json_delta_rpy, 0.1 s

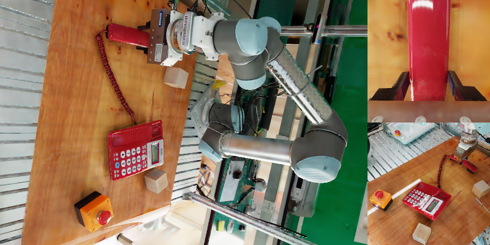R 515 -203 33, -1 0 -100, 9 -100 0, 48. Camera 1078 -49 643, -81 9 -58, -58 -17 79

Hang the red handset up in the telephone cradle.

{"arm": {"position": {"x": 0.4, "y": 0.5, "z": 7.5}, "rotation": {"roll": -0.1, "pitch": -0.1, "yaw": 0.0}, "grip": 0.04}}
